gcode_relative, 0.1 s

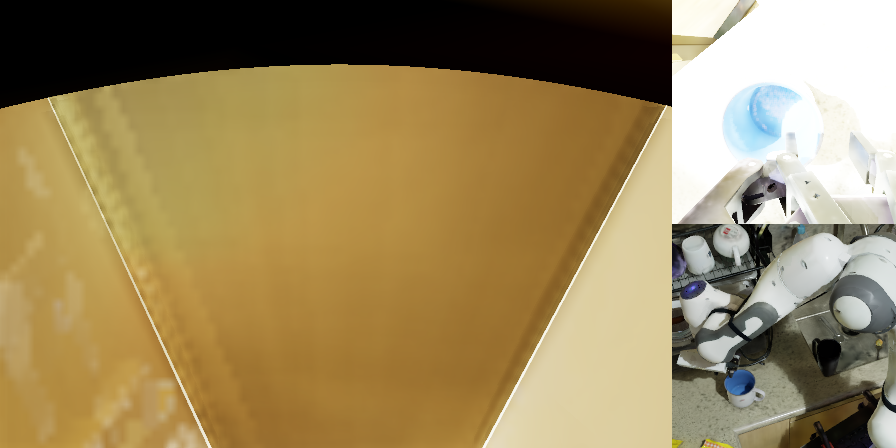R 474 245 285, -10 -6 -99, 76 64 -12, 44. Camera 531 805 1510, -12 -76 -64, -99 15 0

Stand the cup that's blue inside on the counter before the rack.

G91 G1 X-0.5 Y-0.2 Z0.0 A0.0 B0.0 C0.0 S44.5
